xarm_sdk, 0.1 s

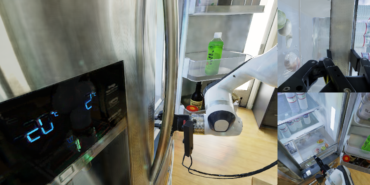R 604 -58 162, 95 28 -13, 13 3 99, 36. Camera 321 450 581, 52 -74 -42, -82 -57 -3
arm.set_servo_cartesian([604.0, -58.3, 161.8, 97.6, -0.6, 106.3])
arm.set_gripper_position(351)

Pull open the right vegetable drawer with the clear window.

arm.set_servo_cartesian([595.8, -62.0, 163.2, 97.3, 0.3, 105.7])
arm.set_gripper_position(523)
